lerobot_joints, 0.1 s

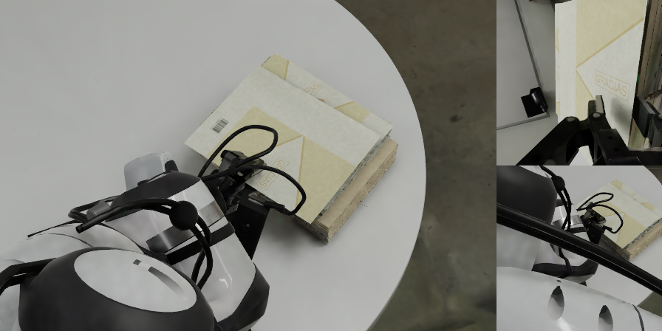R joints 75 69 -49 -115 -51 160 57, 588 108 93, 59 -65 -49, -34 35 -87, 34. Camera 1 217 1032, 54 -9 -84, -17 -98 0
{"j1.pos": 74.7, "j2.pos": 69.0, "j3.pos": -48.7, "j4.pos": -115.3, "j5.pos": -51.2, "j6.pos": 159.7, "j7.pos": 56.6, "grip.pos": 38}

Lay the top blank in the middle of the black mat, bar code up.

{"j1.pos": 74.1, "j2.pos": 69.4, "j3.pos": -48.7, "j4.pos": -114.9, "j5.pos": -51.2, "j6.pos": 160.8, "j7.pos": 57.2, "grip.pos": 35}
